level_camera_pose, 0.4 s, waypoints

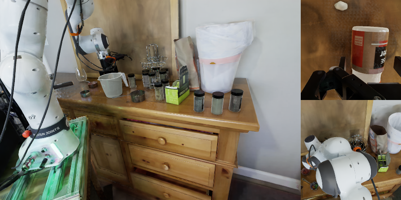R -305 341 1020, 6 100 -4, -52 0 -85, 78. Camera 373, -5 44 89, 99 11 0
R424585505506600496448500415078

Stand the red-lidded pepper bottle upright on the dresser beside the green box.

R414586512548583470446500416078
